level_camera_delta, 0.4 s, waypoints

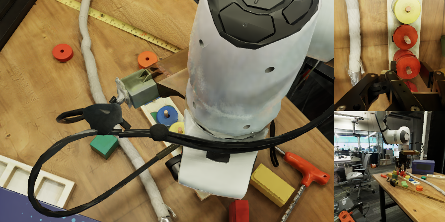R 73 502 171, 2 100 2, 87 -2 50, 35. Camera 560, 2 88 47, 100 -2 0

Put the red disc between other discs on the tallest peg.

R496503493498500501483
